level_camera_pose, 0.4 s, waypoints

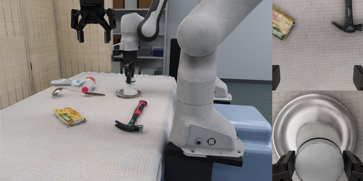R -30 289 1158, 1 100 0, 20 0 98, 55. L -136 58 748, 0 100 0, 95 0 -30, 85. Camera 372, 0 29 96, 100 0 0
R492572540501600500520500598055 L466514437500600500595500470085

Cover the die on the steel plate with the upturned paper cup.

R490573539500600500520500598055
